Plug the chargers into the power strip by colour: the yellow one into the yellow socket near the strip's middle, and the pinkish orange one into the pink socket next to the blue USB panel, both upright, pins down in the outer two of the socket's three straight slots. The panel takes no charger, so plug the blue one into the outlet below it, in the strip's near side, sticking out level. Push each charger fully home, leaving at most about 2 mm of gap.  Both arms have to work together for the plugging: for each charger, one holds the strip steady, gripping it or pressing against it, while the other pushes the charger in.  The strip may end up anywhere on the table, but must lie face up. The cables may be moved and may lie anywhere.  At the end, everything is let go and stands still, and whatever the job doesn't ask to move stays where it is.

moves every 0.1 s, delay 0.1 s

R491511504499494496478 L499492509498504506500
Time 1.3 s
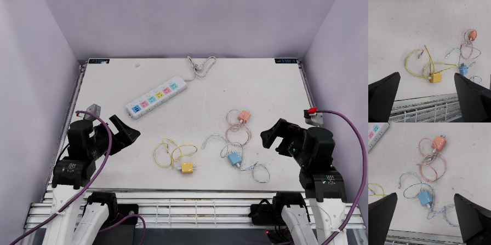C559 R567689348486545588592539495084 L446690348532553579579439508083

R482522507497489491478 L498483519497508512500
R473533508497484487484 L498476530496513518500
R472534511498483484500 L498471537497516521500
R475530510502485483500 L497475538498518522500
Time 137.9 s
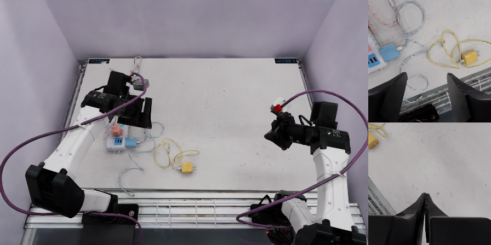C559 R561693350437557552564502577000 L458697363535585540590480462061

L537504494513530493500
L537503492514530493500
L536503491514530492500
L535502490514530492500
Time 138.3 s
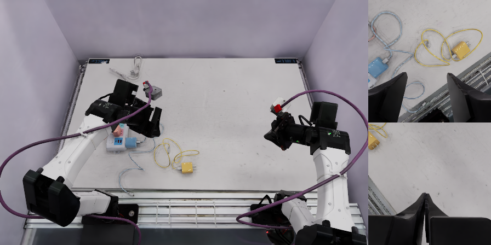C559 R560692350436557552564502576000 L467699358550579535576479439061

L535502489515530491500
L535501488515530491500
L534502485515530491500
L533500485516529490500
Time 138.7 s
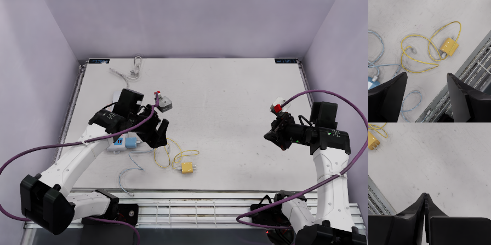C559 R560692350436557552564502576000 L474700351563572527556481420061

L532501483516529489500
L532503481516529489500
L533504480516529489500
L534511479515528489500
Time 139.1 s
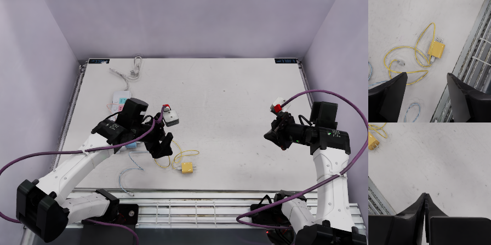C559 R560692350436557552564502576000 L481702343574565517533486407061

L533516479515525489500
L529517483513521490500
L524516489511515491500
L521512496509510492500
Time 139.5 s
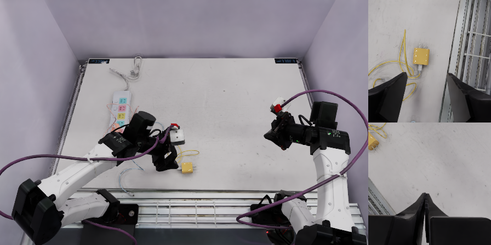C559 R560692350436557552564502576000 L487709334580560505513492401061

L518512499508506493500
L516510500506505494500
L514508501506503494500
L512506503505502495500
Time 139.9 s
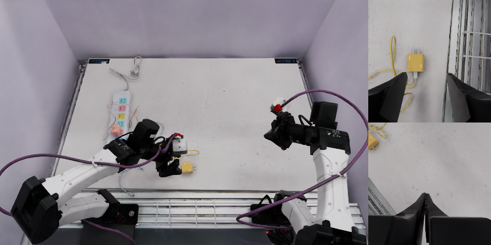C559 R560692350436557552564502576000 L490713332582557503507495400061

L511507503504501496500
L510506503503501497500
L510507504503500497500
L509509503503500498500
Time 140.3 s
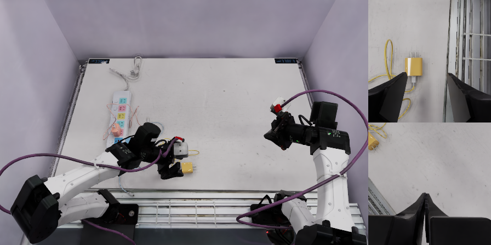C559 R560692350436557552564502576000 L492715331584555503505497400061

L507509504502500498500
L506506506
L505504507
L505504507
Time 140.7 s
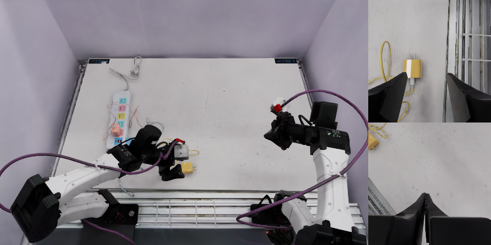C559 R560692350436557552564502576000 L492716330584554503505497400061

L505505506
L505505506
L504504505
L502502503
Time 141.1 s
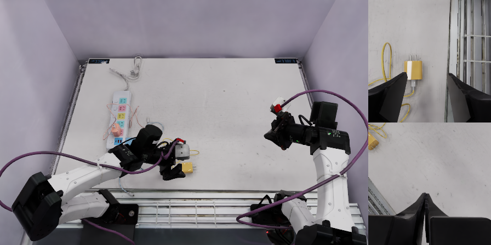C559 R561692350437557552565501576000 L493717331584554503505497400061

L501499502
hold
hold
hold
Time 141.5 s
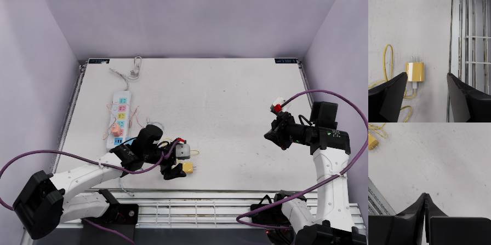C559 R561692350437557552565501576000 L494717331585553503505499400061

hold
L504515502500499501500
L508529505
L508530506
L507529512
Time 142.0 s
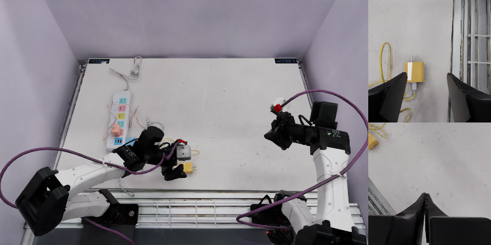C559 R561692350437557552565501576000 L494725331583556502505495400061

L509519518504498497500
L509518520505498496500
L506513515504499497500
L503508514504499497500
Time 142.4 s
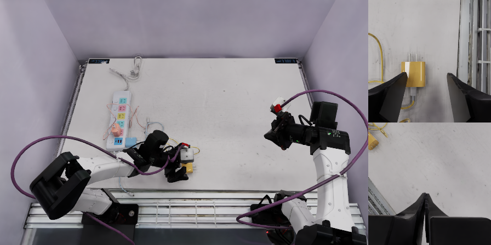C559 R561692350437557552565501576000 L495734334582556503506495400061

L503505513505500496500
L501508511504500497500
L500511508
L500508507502502498500
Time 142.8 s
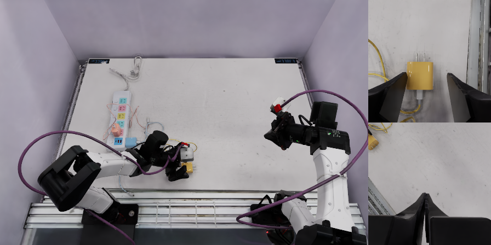C559 R561692350437557552565501576000 L496736337583555506509497400061

L501506506502502498500
L500506505502502499500
L500506503502503499500
L500506502501503499500
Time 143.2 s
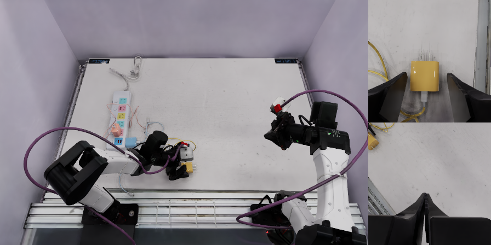C559 R561692350437557552565501576000 L496738339584555506509498400061

L500504501
hold
hold
hold
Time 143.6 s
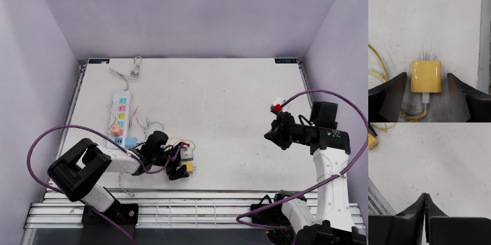C559 R561692350437557552565501576000 L496739339584554506509498400061

hold
hold
hold
hold
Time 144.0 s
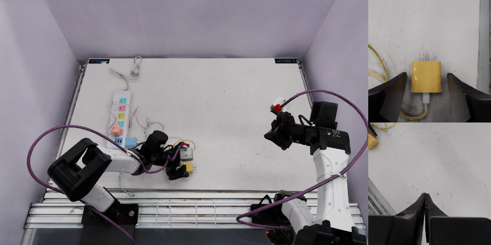C559 R561692350437557552565501576000 L496739339584554505507498400061

hold
hold
L499500501500499500500
L499500501
L499500501500498500460
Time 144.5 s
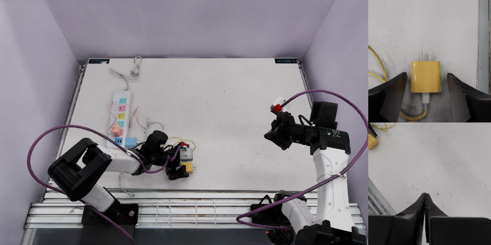C559 R561692350437557552565501576000 L496739339584554504506498400061

L499500501500498500460
L500499501500499500460
L500499502500499500460
L500499502500499500460
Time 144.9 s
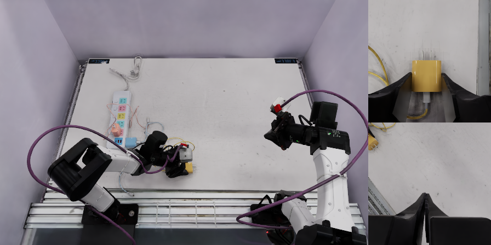C559 R561692350437557552565501576000 L496740339584553505506499400042

L500499502500499500460
L500479502
L500460501
L500440502
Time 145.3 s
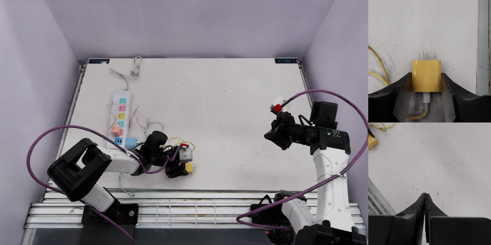C559 R561692350437557552565501576000 L495738338584554504506498400042

L503428505
L501451502
L496480497496499504490
L494502494494499505490
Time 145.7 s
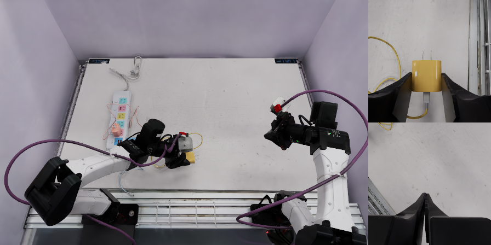C559 R561692350437557552565501576000 L497719340586550507507503400042

L495504495495499504490
L499499500
L500497501
L501496502
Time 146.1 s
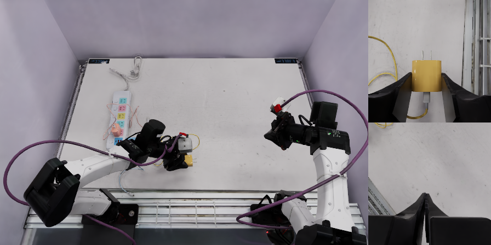C559 R561692350437557552565501576000 L495721338584554505507498400042

L502494503
L503494504
L503495503
L502497502
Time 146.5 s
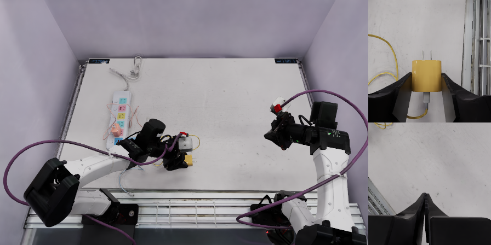C559 R561692350437557552565501576000 L496720339584554505508498400042

hold
hold
hold
L501485511500493503490
L502472522499485505490
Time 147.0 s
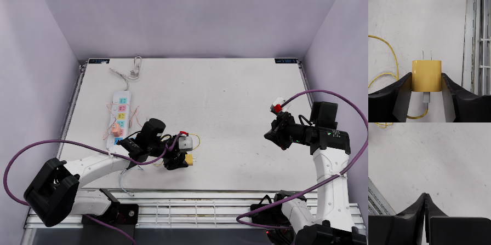C559 R561692350437557552565501576000 L496719340584554506509498400042

L499459529498479507490
L495458529497475508490
L486467523493474510490
L481473519491473511490
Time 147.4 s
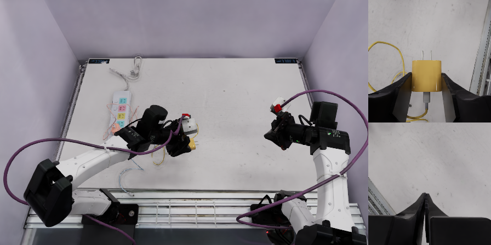C559 R561692350437557552565501576000 L497704351579556525529501404042

L477479520490472510490
L475483521490471510490
L473491523489471510490
L472497524488471509490
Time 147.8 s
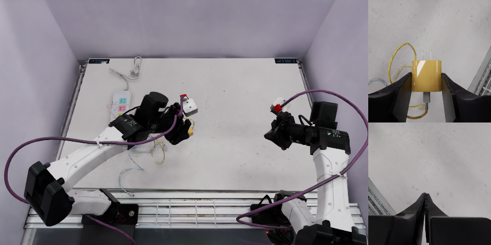C559 R561692350437557552565501576000 L493693358568562539552498414042

L469500527488471508490
L467502528488471507490
L467502527489471507490
L468501526490472506490
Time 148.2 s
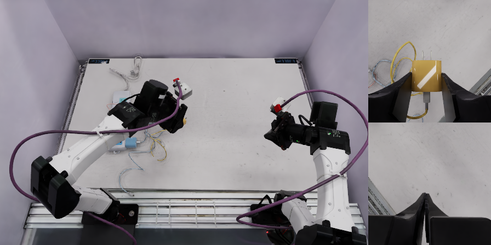C559 R561692350437557552565501576000 L486691367552570550573494432042

L467501525490472506490
L466500524490472506490
L464500524491471506490
L463501522491471506490
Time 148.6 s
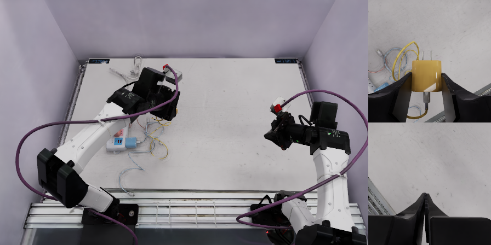C559 R561692350437557552565501576000 L478688376536575555588492454042

L461501520492471505490
L460501519492471505490
L459501518493471506490
L459500517493471506490
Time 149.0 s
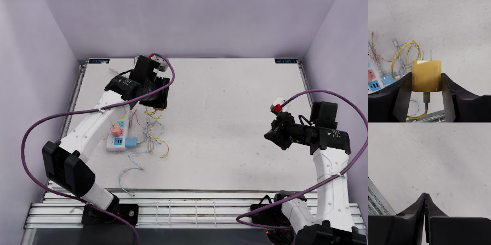C559 R561692350437557552565501576000 L469686383519579558598493479042

L460501514494472506490
L462502511494475506490
L465503507495478506490
L475504503496485505490
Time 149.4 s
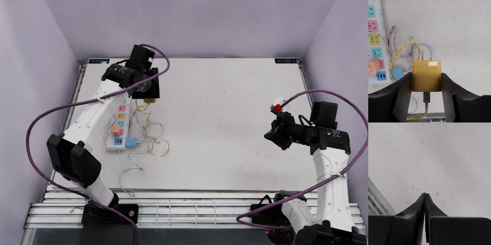C559 R561692350437557552565501576000 L460685389503581558600495503042

L478504501496487505490
L480504500496489505490
L480503502497489505490
L480504502497490505490
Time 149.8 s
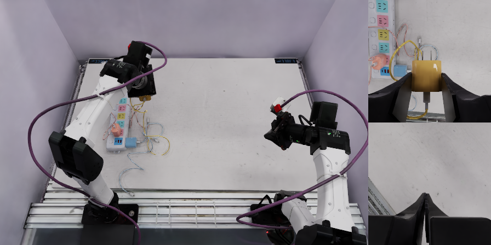C559 R561692350437557552565501576000 L456684390496582557599496513042

L481504501497490505490
L483503501497491505490
L483503501498491505490
L484503500498492505490
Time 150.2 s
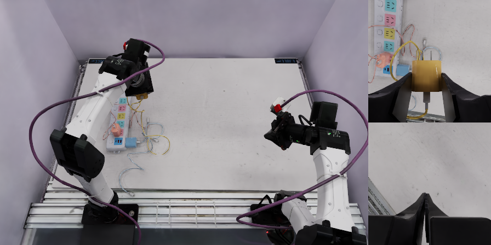C559 R561692350437557552565501576000 L453684392491582556598497520042

L486504498497494504490
L489504498498496504490
L491504498498497504490
L492505497498497504490
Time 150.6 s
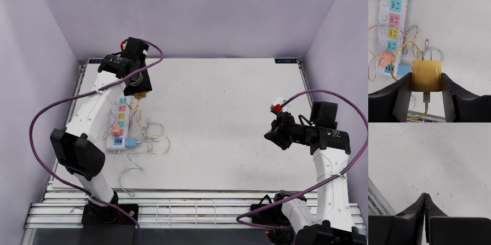C559 R561692350437557552565501576000 L452684392489583555597498523042

L492505497498498504490
L493505498498498503490
L495505498498499503490
L496504499
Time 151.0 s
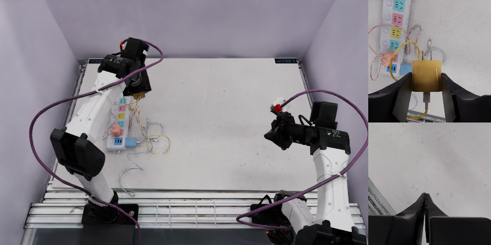C559 R561692350437557552565501576000 L450684391486583555597500525042

L498504499
L499502499
hold
hold
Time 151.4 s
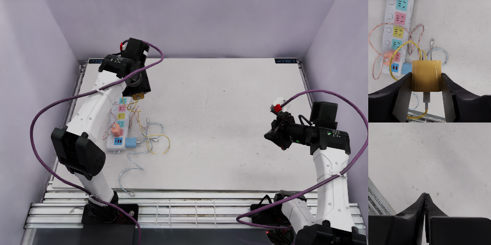C559 R561692350437557552565501576000 L450685391485583554597502525042

L497507500497496494490
L494514501495491488490
L493519501492487483490
L495524500491485480490
L501524498490485478490
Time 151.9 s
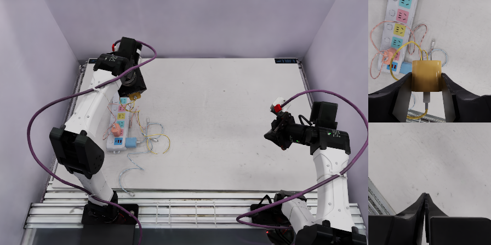C559 R561692350437557552565501576000 L445688393486586549593494537042

L503523497490485477490
L504519497491485476490
L503518497491485476490
R494496512499498499500 L504516496491486478490
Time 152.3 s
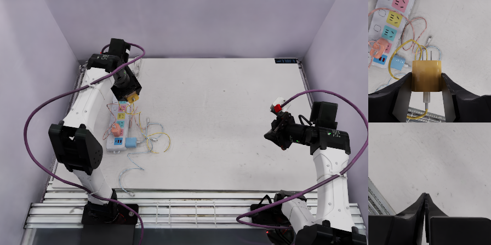C559 R561692350437557552565501576000 L442693393495591540583481553042

R487492525498495497500 L506513497492488479490
R482486536498494496500 L508512497493489481490
R480483546500496495500 L508511496493490482490
R479482547503499495500 L506510496493490482490
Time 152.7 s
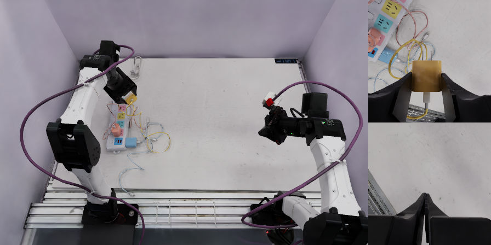C559 R555692356433562542557507582000 L440696393503594535571474565042

R477481544505499496500 L506509498493490482490
R474482544506500497500 L505508498493489482490
R472485544505500497500 L505507498493489482490
R470486542505500497500 L506507496493489482490
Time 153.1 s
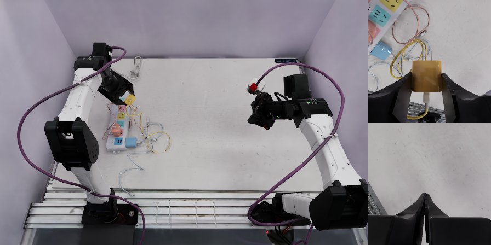C559 R546691366433565537553505585000 L438698393510594532559469575042

R467486540506501498500 L505506496493489482490
R465487538506501499500 L505506496493489482490
R464488536506501499500 L506505498493490482490
R461488535506501500500 L505504498493490482490
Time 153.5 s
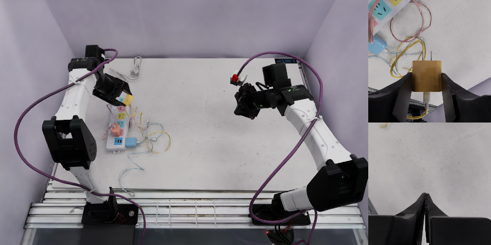C559 R534691374434567534549505587000 L436699393517594529545466583042

R460489533507502500500 L506504498493490481490
R459489531507502501500 L505503497493489481490
R458489529507502501500 L505502496493489481490
R456489528508502502500 L505501497493489481490
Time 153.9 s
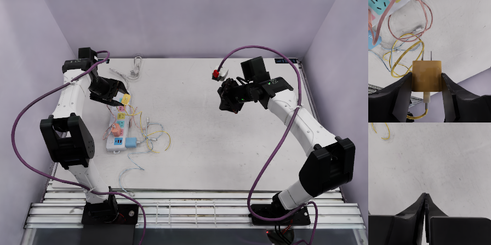C559 R521692380434568531546504589000 L433700394525593527530466589042

R456490526507502502500 L505500497493490481490
R454491523507502502500 L505501498492490480490
R453490522507502503500 L504502497491490480490
R453491521508502503500 L504502497491490480490
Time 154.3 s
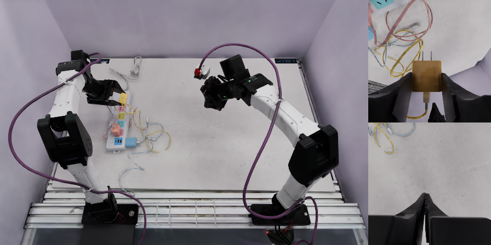C559 R507694383434569530544503590000 L431701395532591526516468593042

R453492518507502504500 L503503498489491481490
R452492516507502504500 L502504498488492482490
R452491515507502505500 L501504499487493482490
R451491513507502505500 L500504501486494483490
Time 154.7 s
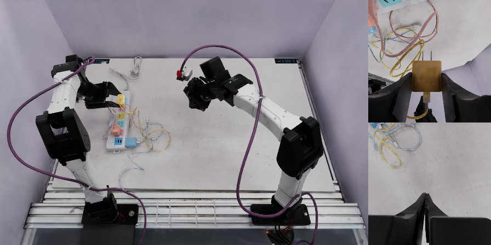C559 R494697384433569529541502591000 L427706395540590519503478597042

R451492511507502506500 L499502502486496484490
R451492510507502506500 L500503501485498485490
R451493507507502506500 L505499497488499487490
R450492505507503506500 L509494494492500489490
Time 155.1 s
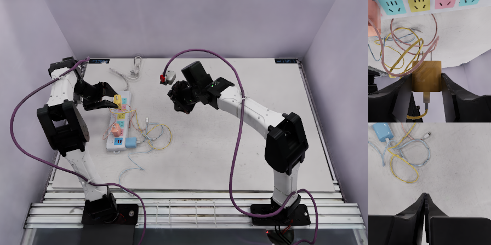C559 R480701382432568527539502592000 L423710398545589511497490599042

R450492504507503507500 L513488492496501491490
R450492502507503507500 L513485495499501492490
R451493501506503507500 L512486497500501492490
R452493501506503508500 L512487497501501492490
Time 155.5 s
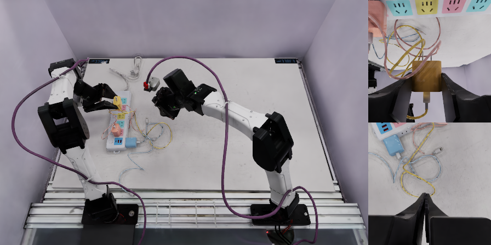C559 R466704379431567527537501593000 L424710397547588507496494600042

R452493498506503508500 L510488498501501493490
R452493496506502508500 L508491499501501495490
R451492495506502508500 L505493499501501497490
R451494493506502509500 L503496500
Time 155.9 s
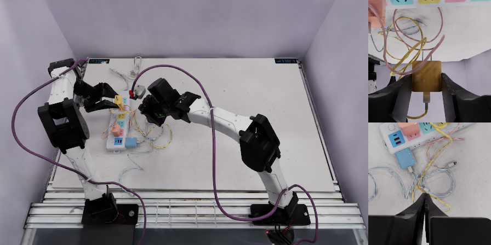C559 R454708373429566526535501594000 L426708396552585507496494600042

R453496493505503509500
R455498492505503509500
R455500494505503509500
R455502494505503510500
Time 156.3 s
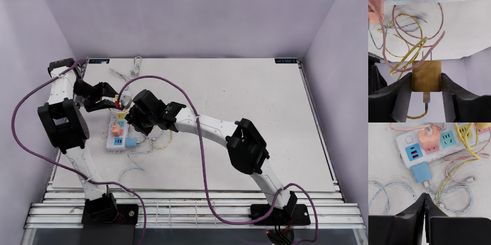C559 R442714367428565524532502595000 L426707396553585507496494600042

R456504495504503510500
R458509498504504510500
R460512501504504509500
R462513503505504509500
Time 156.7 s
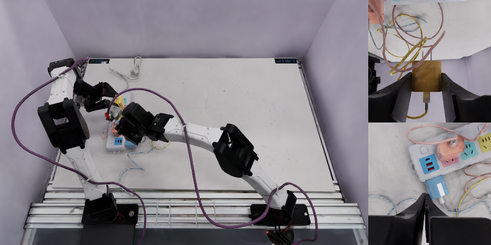C559 R432723362426564523532503595000 L426707396553585507496494600042

R467514507505504509500
R473511510505504509500
R477507513505504509500
R479501515505504510500
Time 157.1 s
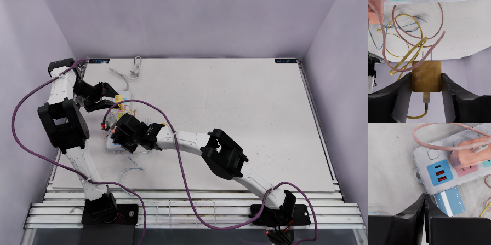C559 R427735360427564523532502595000 L426707396553585507496494600042

R479495514505503510500
R483497513504503508500
R488501511503503505500
R493504509502503503500
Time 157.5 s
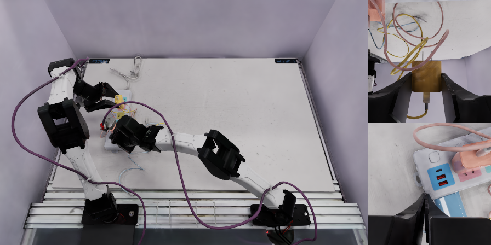C559 R423735362423560524532503595000 L426707396553585507496494600042

R497507508502503501500
R499510507501503500500
R500513506501504499500
R501515506501504498500
R501515506501503498500
R501515506501503498500
R501515507501504498500
R502514507501504498500
